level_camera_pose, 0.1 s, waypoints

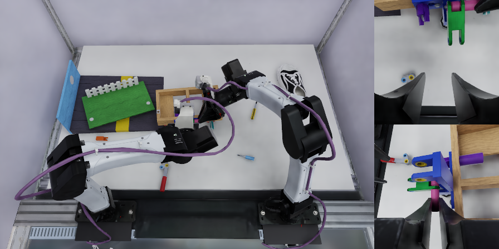R 32 830 484, -87 45 -20, -7 29 96, 11. L -25 828 382, 1 73 68, 100 -1 0, 40. Camera 955, -2 88 48, 100 2 0
R508708371413545480493529596011 L494707345501573568600499500040

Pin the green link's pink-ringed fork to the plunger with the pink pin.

R517707371414546481494528596000 L485713335499589546600504493040
